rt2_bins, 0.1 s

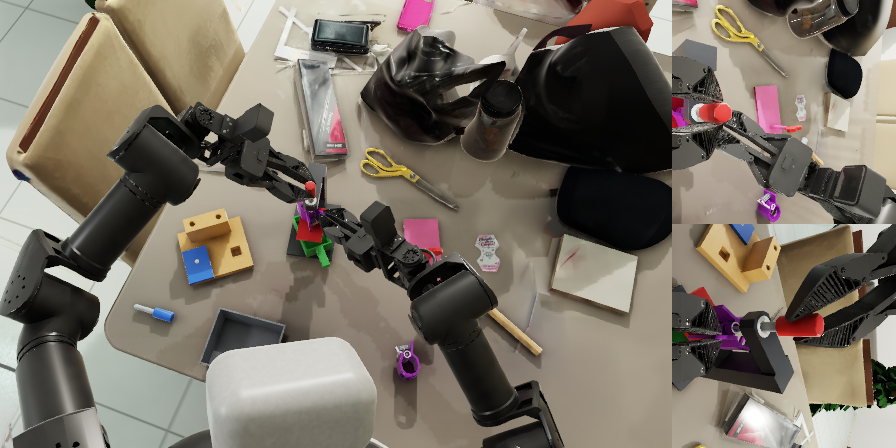R 527 -6 135, 60 67 -44, 75 -67 1, 4. L 537 24 222, -5 -77 -64, -100 8 -1, 19. Camera 32 -48 1164, 42 2 -91, 7 -100 1

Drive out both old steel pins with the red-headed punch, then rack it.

0 128 128 128 128 128 128 255 128 128 126 128 128 128 255
